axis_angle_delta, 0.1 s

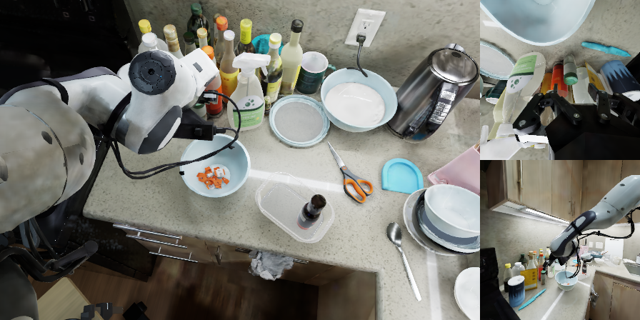R 674 329 157, 42 29 -86, -59 81 -1, 64. Camera 364 -84 805, 35 29 -89, 65 -76 1

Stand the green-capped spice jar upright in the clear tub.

position: 0.6 1.0 -2.5; rotation: 0.54 -0.51 -0.67 2.8; gripper: 6.5
